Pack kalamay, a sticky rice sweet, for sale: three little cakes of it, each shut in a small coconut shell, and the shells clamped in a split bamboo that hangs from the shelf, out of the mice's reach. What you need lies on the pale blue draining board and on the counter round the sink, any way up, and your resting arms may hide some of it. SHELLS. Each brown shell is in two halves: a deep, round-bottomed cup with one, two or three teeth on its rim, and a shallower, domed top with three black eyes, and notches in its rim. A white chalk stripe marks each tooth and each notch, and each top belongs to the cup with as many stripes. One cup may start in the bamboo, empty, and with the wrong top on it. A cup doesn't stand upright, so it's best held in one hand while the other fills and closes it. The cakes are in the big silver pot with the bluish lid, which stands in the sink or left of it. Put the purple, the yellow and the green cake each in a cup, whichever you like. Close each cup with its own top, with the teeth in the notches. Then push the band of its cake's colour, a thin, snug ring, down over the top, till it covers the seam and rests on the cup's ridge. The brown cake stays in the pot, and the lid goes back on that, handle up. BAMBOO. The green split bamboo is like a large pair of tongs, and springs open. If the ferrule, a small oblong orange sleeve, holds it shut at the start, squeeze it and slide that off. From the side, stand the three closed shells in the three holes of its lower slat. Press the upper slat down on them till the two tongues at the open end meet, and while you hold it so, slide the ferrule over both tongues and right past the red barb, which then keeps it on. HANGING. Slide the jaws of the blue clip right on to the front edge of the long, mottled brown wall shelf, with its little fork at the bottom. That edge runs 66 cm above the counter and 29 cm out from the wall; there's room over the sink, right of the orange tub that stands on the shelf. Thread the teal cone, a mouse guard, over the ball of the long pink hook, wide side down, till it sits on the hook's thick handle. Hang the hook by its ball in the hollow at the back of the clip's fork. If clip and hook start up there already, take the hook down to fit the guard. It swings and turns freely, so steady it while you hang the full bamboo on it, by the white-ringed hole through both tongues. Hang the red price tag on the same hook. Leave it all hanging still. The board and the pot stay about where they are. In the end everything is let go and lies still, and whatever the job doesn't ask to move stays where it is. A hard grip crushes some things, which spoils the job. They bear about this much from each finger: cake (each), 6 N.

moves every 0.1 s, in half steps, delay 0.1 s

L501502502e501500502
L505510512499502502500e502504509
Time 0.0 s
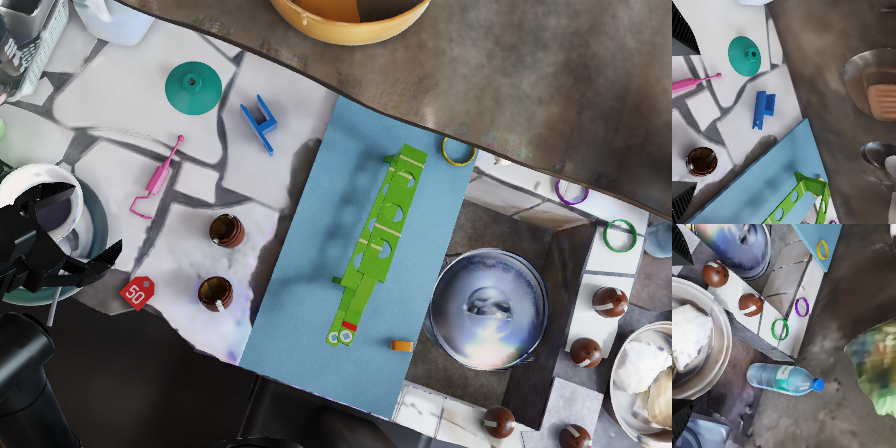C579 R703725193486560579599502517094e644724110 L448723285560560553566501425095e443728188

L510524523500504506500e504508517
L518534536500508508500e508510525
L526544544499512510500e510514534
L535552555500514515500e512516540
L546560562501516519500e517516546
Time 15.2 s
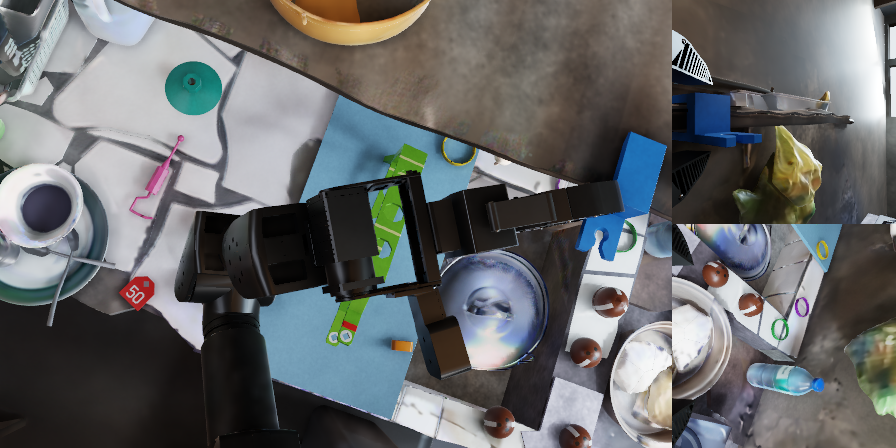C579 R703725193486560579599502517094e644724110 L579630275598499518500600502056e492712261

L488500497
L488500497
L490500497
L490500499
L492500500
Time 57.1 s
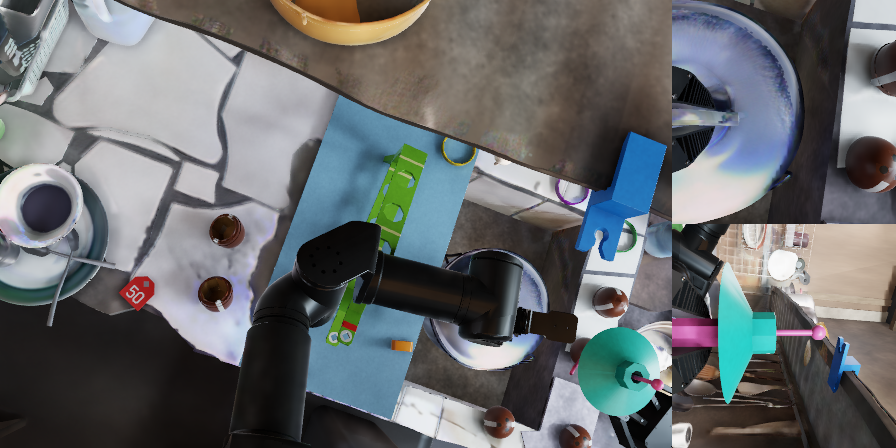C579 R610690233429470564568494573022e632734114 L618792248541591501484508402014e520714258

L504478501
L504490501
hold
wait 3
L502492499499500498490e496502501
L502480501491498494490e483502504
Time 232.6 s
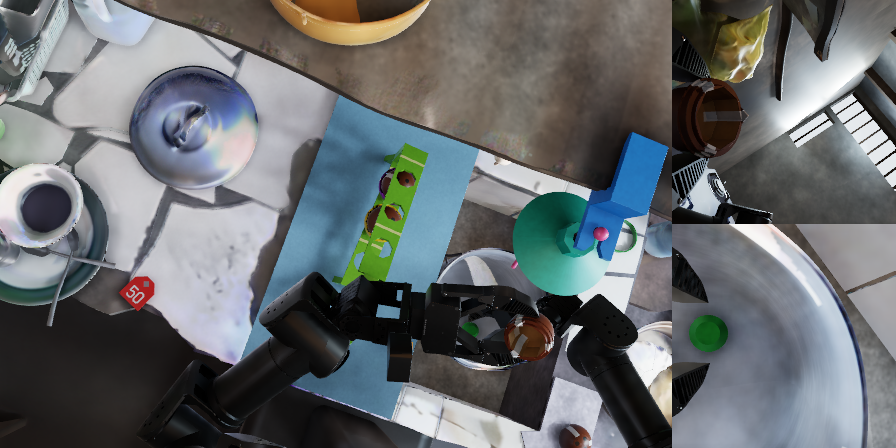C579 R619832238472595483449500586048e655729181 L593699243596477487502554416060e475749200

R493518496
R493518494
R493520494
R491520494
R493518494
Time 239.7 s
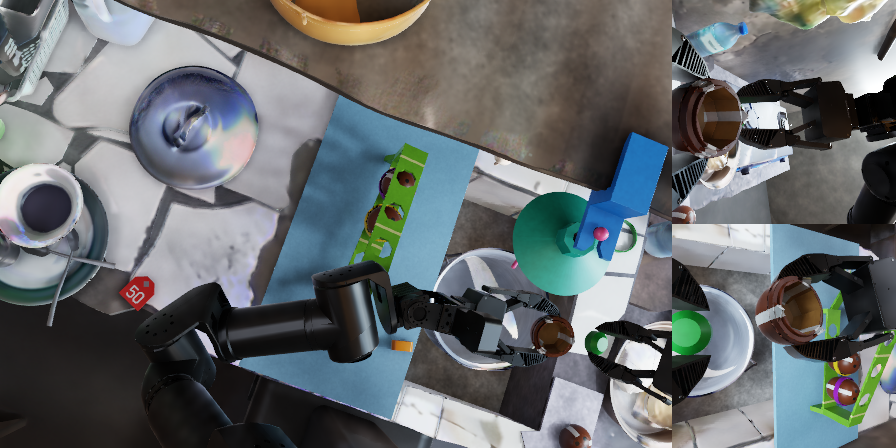C579 R630732237444578527538495592036e675704140 L613735241596524482477519405060e472736233

L495532503501498513490e498488516
L499506498
hold
hold
hold
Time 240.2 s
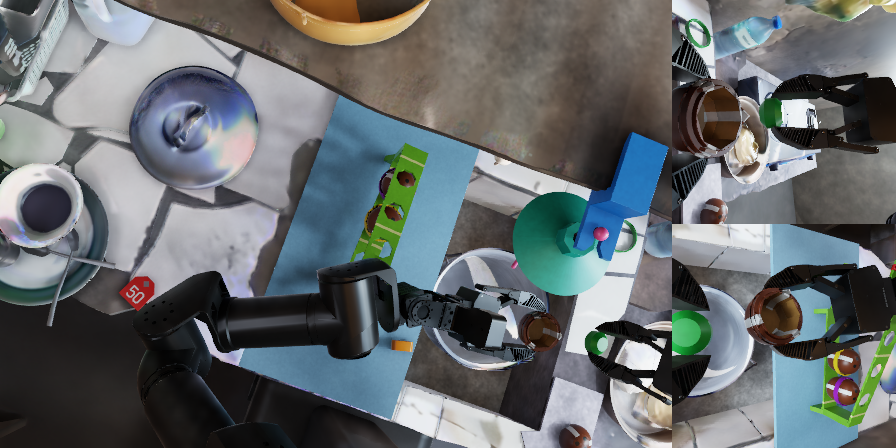C579 R630732237444578527538495592036e675704140 L612739242594529483477518404060e474733238

L512506501497500503490e514502508
L543520501493500511490e549504525
L575534497491500518490e590502542
L588540486493502525490e613492550
L578540477499504527490e608482547
L551524480503504519490e576482532
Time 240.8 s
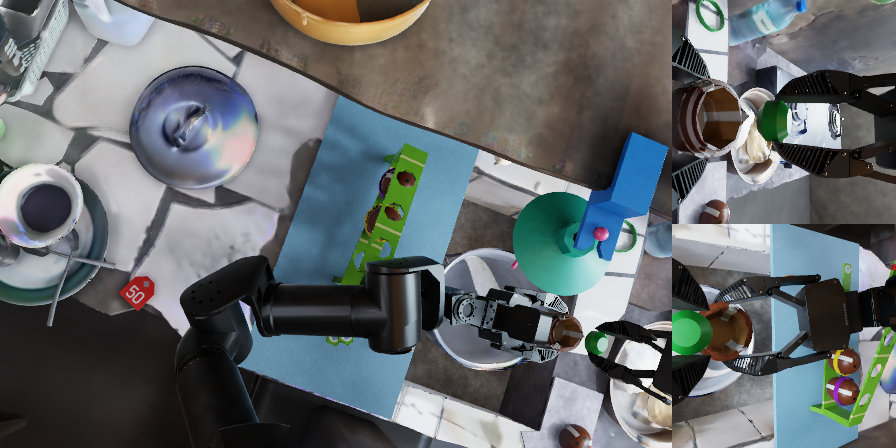C579 R630732237444578527538495592036e675704140 L628748239588544481474509404060e488733244

L520510493502502509490e531490514
L506502502
hold
hold
hold
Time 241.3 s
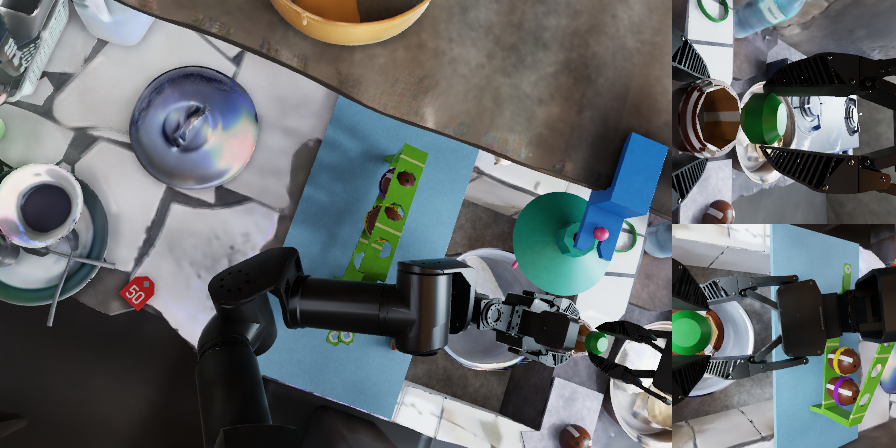C579 R630732237444578527538495592036e675704140 L631749239586547480473509404060e496731248

R497512503
R495524505
R495520503
R496516501
R497516503
R498518501
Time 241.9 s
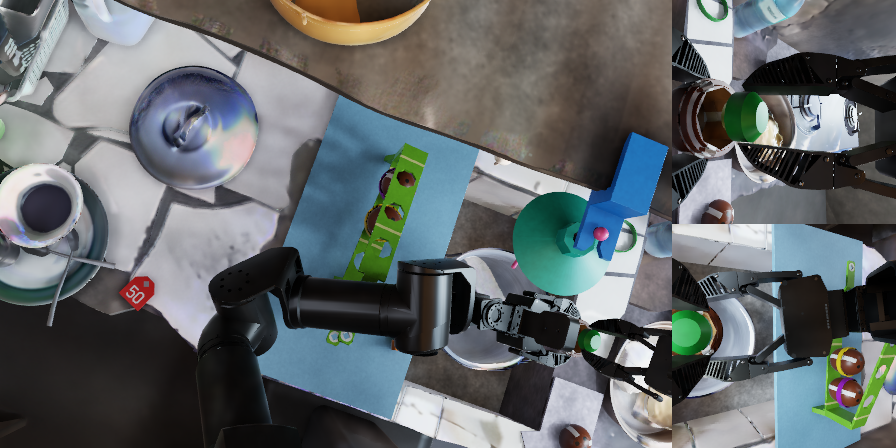C579 R629736238444578527538495592036e675705140 L631749239586547480473509404060e496731248

R498518501
R498516501
R498516501
R499510502498500499510
R500506500498500501510
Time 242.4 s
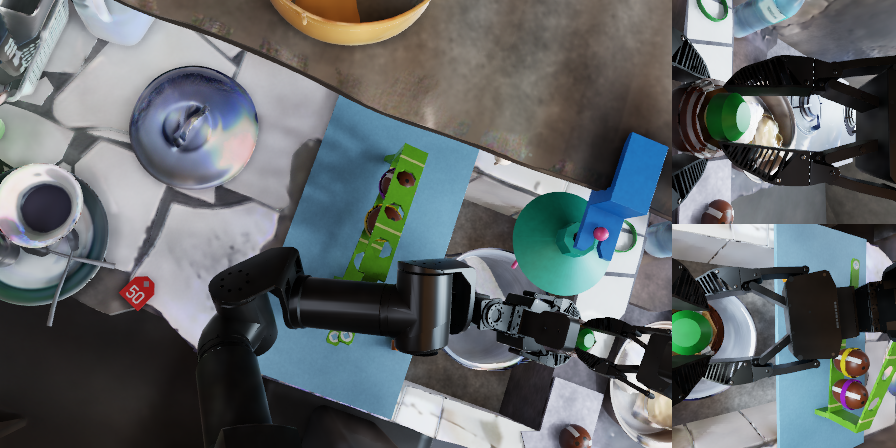C579 R629739238444578527538495592037e675706140 L631749239586547480473509404060e496731248

R502500501500500500508
hold
hold
hold
hold
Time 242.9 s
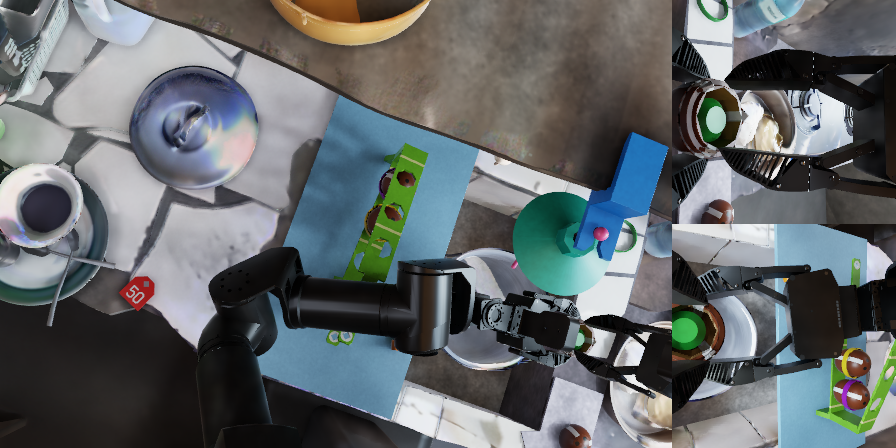C579 R629739239444579527538495592045e675706140 L631749238586547480473509404060e496731248

R501490498
R503478497
R504470499500500500527
R506470500500502500527
R505470497500502500521
R505470497501500498508
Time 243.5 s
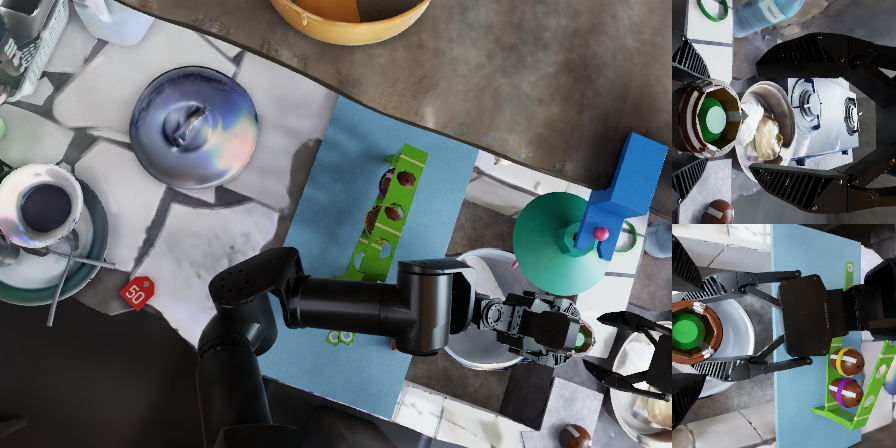C579 R630733238444578527539496592070e675705141 L631749238586547480473509404060e496731248

R504482499
R502492501
hold
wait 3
R500504500502498501500e497504497
R504514501506496502500e489516485
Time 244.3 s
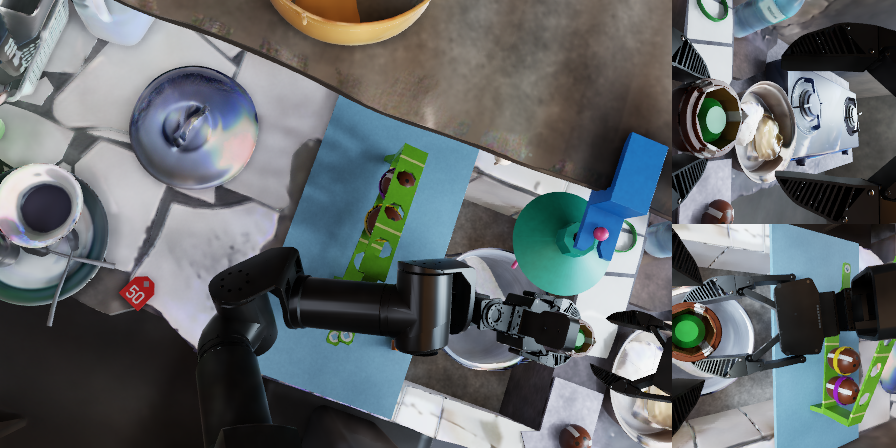C579 R630731238444579527538495593072e675705139 L631749238586547480473509404060e496731248

R511530497510496503500e479530470
R521546489512496501500e471536453
R531560475513496499500e462536439
R540570459509496496500e457530429
R546576444504498493500e455520426
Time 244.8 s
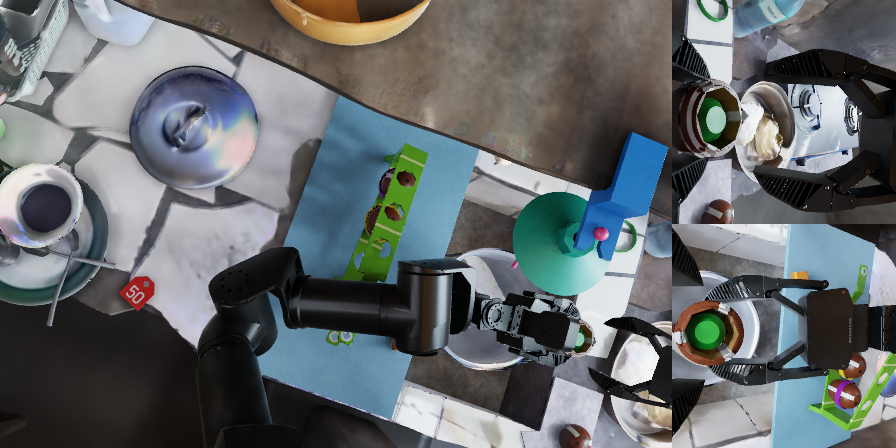C579 R635742234444576533532483593072e668711129 L631749238586547480473509404060e496731248

R543572437501500490500e458508431
R536560441498500491500e465500443
R523538459e477498463
R511518480e489500485
R505506495
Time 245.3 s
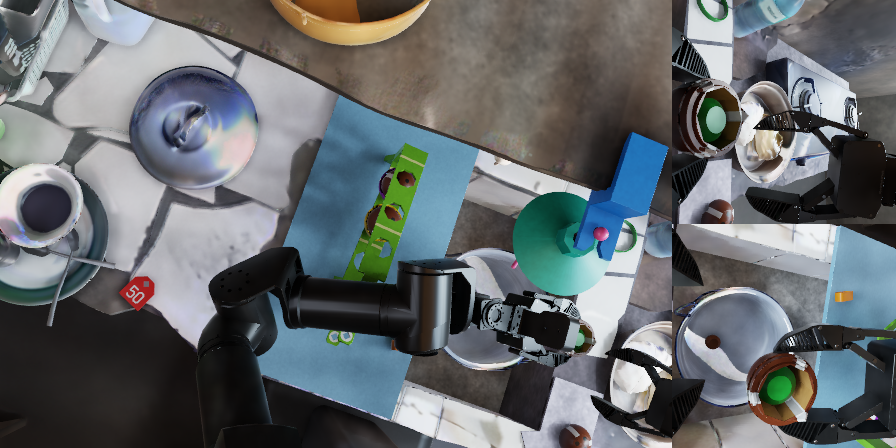C579 R642754222448579532530482594072e661712117 L631749238586547480473509404060e496731248

R502502499
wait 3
R512522487496502499500e494498490
R533572446490506497500e478494467
R551626391480510497500e458486439
R554654340472510497500e449476427
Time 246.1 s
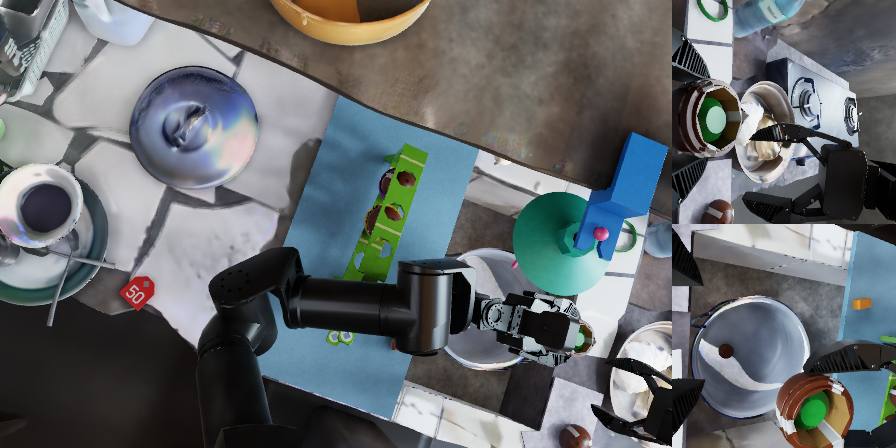C579 R648767212451582529532487594072e657711112 L631749238586547480473509404060e496731248

R541638325470508496500e451468434
R525590364478506498500e466472454
R510536438490504499500e487486480
R503508488
R501500502
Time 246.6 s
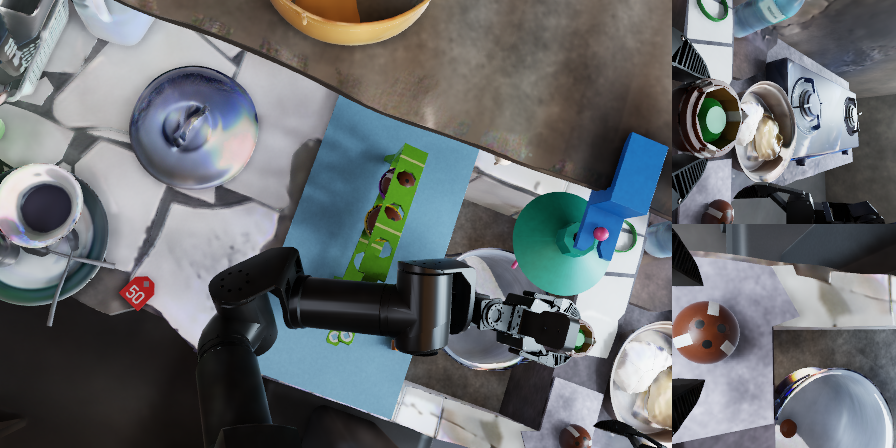C579 R654786186453587518535500594072e649707101 L631749238586547480473509404060e496731248

hold
hold
R491504504
R482510506500502500500
R483508502
R487510503
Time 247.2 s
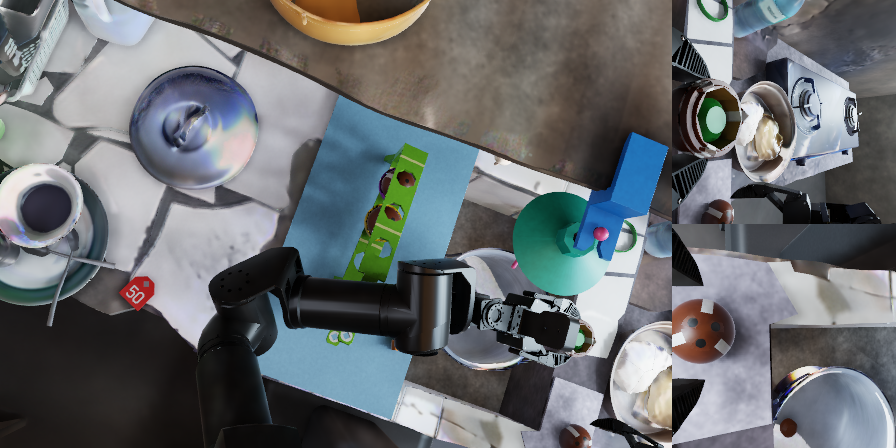C579 R652788187453587518536500593072e649707101 L631749238586547480473509404060e496731248

R488516505
R488514505
R493512504
R493512504
R493514502
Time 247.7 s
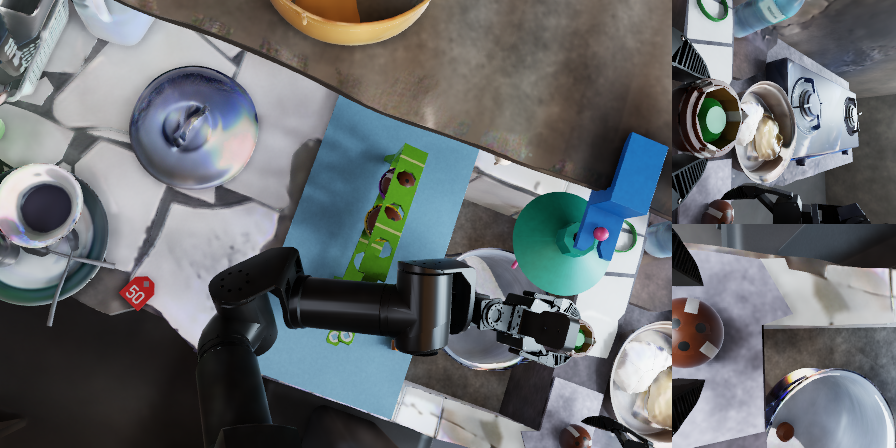C579 R649791188453587518536500593072e649708102 L631749238586547480473509404060e496731248

R495510503
R499506502500502500460
R502502501500502500460
R502502501500500500460
R502500501500500500460
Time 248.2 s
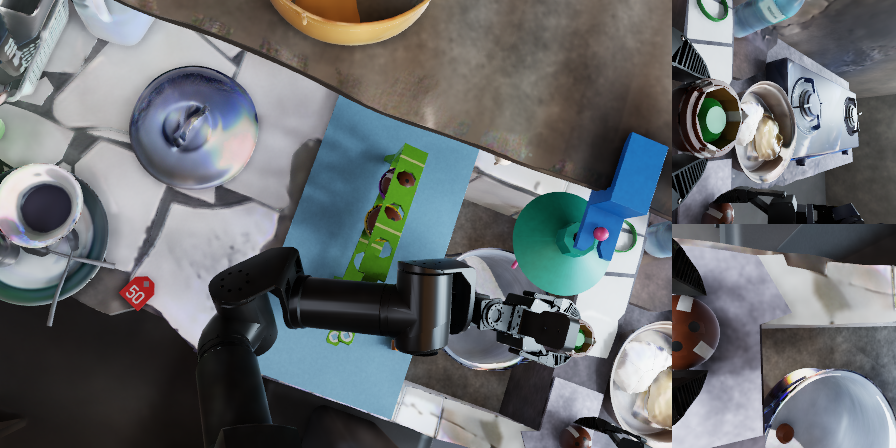C579 R649792188453587518537500593059e649708102 L631749238586547480473509404060e496731248

R502500501500500500460
R500500500500500500460
R500488500
R500476500
R500480500
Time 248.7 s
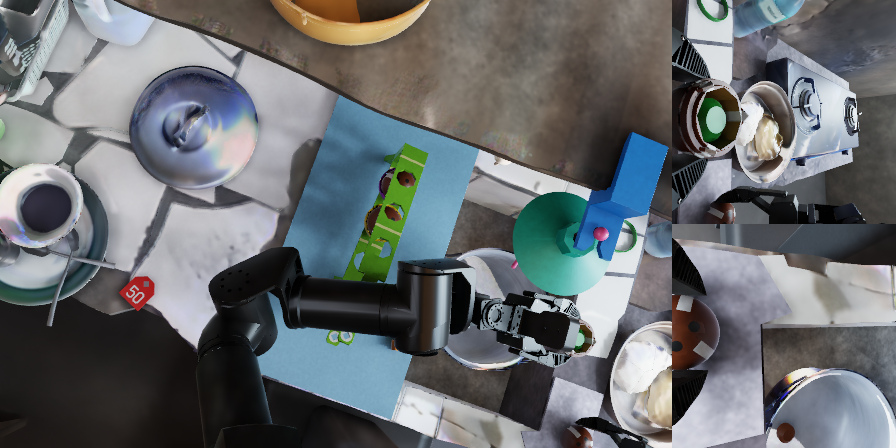C579 R649790188454587518537500593059e649708101 L631749238586547480473509404060e496731248

R498480499
R496474499
R498478501
R498490499
R498496499
